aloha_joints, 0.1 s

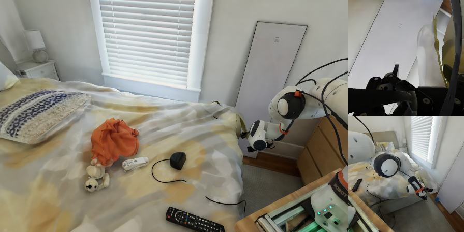R joints -20 94 -6 -60 -156 139 148, 682 -344 -139, 72 -57 -40, 42 82 -40, 88. Camera -68 646 712, 75 -35 -56, -40 -91 4
[-0.350, 1.637, -0.099, -1.051, -2.728, 2.432, 2.575, 0.99]

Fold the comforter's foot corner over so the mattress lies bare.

[-0.335, 1.693, -0.129, -0.975, -2.717, 2.393, 2.588, 0.54]
